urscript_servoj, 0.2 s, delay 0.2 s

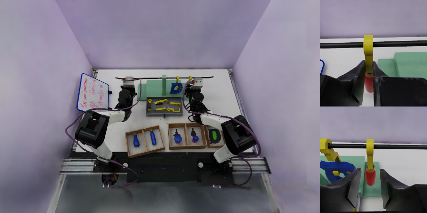R joints 25 90 41 48 25 0, 441 -179 201, 100 0 -1, 0 -100 0, 34. L joints -20 97 43 54 -20 3, 471 201 187, 100 0 1, 1 -100 -6, 12. Camera -165 7 950, 52 1 -86, 0 -100 -1
servoj([0.4280, 1.5648, 0.7129, 0.8445, 0.4380, 0.0007]) # right
rq_move(156) # right
servoj([-0.3429, 1.6929, 0.7554, 0.9473, -0.3510, 0.0524]) # left
rq_move(220) # left

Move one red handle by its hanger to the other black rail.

rq_move(155) # right
servoj([-0.3738, 1.7328, 0.7961, 0.9459, -0.3821, 0.0324]) # left
rq_move(238) # left
